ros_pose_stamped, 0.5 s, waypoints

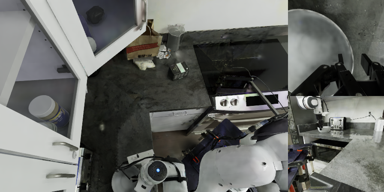R 296 423 56, 8 17 -98, -39 -90 -19, 38. Camera 291 417 1031, 35 -30 -89, -64 -77 0
pose: {position: {x: 0.2955, y: 0.4230, z: 0.0564}, orientation: {x: -0.975, y: 0.201, z: -0.023, w: 0.092}}
gripper: {position: 0.0380}

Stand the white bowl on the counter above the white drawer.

pose: {position: {x: 0.2972, y: 0.4240, z: 0.0556}, orientation: {x: -0.976, y: 0.198, z: -0.018, w: 0.093}}
gripper: {position: 0.0001}
